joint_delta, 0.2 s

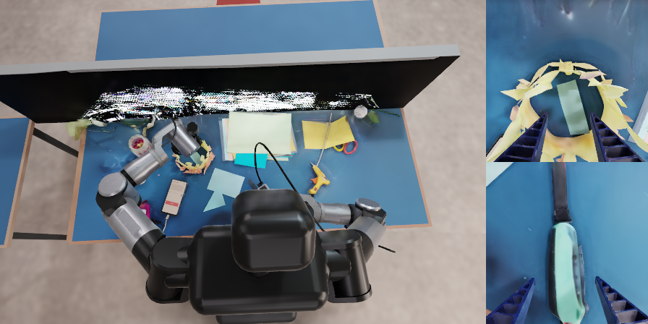R joints -30 -43 65 -136 -24 93 -37, 198 -90 38, 24 15 -96, 53 -85 0, 71. L joints -62 58 -60 -91 60 75 18, 464 254 97, 28 11 -95, 36 -93 0, 50. Camera 47 25 1209, 29 0 -96, -4 -100 -1

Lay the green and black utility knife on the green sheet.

R507501509520512479497499 L477523515473527534499501
